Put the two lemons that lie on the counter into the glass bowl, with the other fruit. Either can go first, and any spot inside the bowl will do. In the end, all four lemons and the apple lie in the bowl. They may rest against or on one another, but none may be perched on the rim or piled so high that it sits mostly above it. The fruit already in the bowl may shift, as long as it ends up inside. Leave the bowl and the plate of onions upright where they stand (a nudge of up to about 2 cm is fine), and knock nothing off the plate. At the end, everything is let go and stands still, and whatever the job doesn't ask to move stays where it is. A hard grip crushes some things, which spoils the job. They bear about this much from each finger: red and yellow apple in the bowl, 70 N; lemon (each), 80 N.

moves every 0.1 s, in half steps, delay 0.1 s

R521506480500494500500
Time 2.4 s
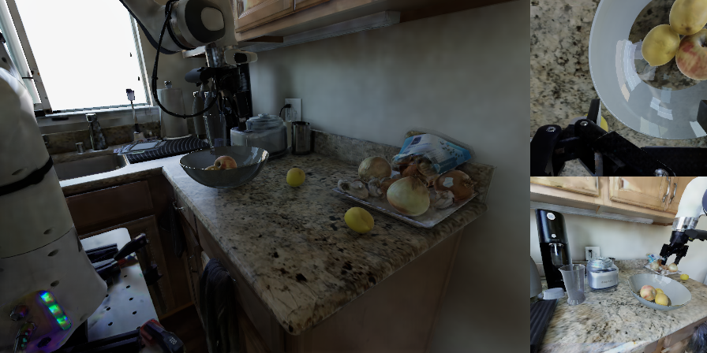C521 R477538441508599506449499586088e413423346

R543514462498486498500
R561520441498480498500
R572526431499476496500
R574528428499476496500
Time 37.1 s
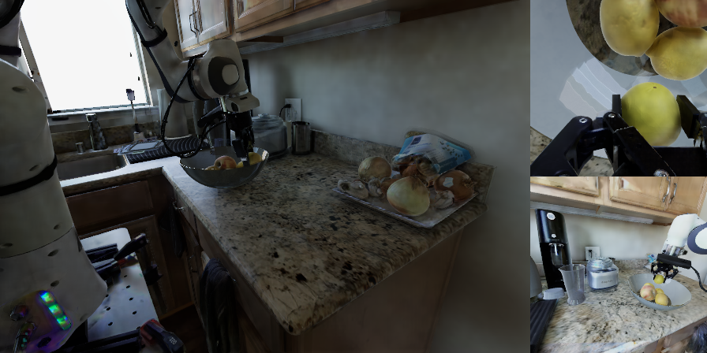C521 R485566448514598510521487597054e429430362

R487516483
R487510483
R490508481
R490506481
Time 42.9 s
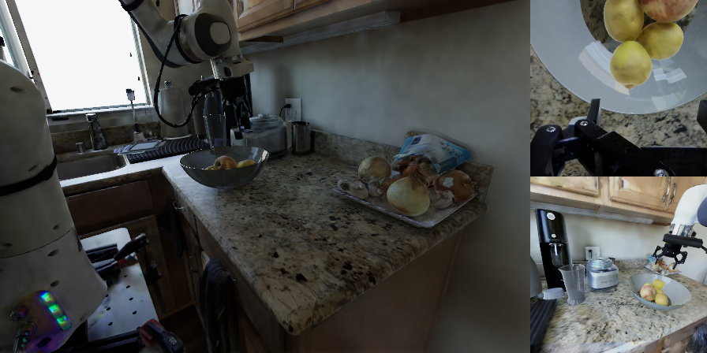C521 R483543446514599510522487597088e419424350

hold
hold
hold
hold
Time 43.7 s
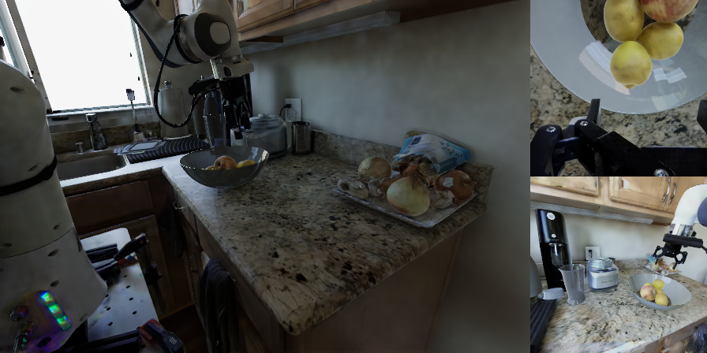C521 R483543446514599510522487597088e419424350

done
